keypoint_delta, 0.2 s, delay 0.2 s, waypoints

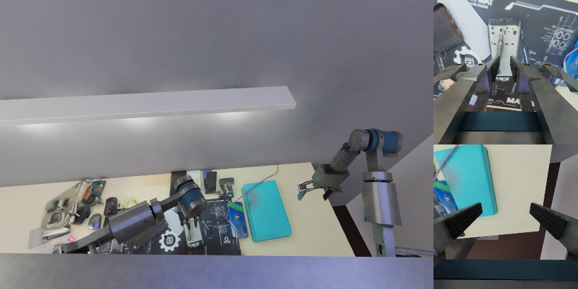R 389 766 356, 1 100 -1, 100 -1 0, 92. L -91 902 295, -1 100 -1, 96 1 28, 22. Base. Camera 958, 1 77 64, 100 -2 0

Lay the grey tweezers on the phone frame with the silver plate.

R500500500500500500500500500 L550517504500500512501501488
